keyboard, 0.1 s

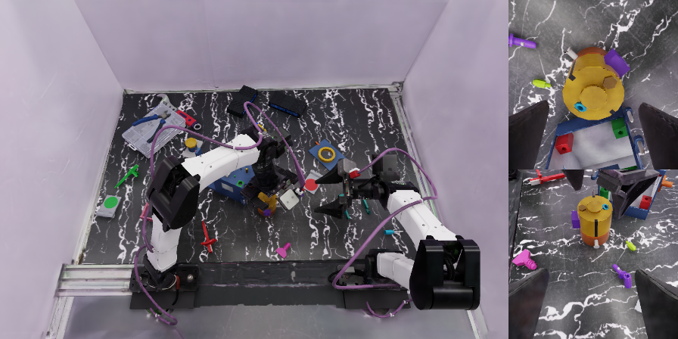R 175 816 385, -97 20 12, 12 1 99, 85. L 26 860 405, 25 92 -29, -73 -1 -68, 86. Camera 962, -1 87 50, 100 1 0

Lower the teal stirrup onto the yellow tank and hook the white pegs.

-
